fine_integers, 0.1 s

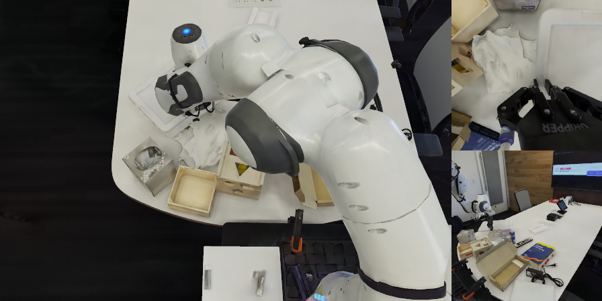R 597 378 133, 10 2 -100, 73 68 8, 23. Camera -10 293 1008, 45 -2 -89, -1 -100 1
59696,37752,13307,12210,28074,882,2305

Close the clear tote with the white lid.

60471,37673,13413,12219,28106,887,4
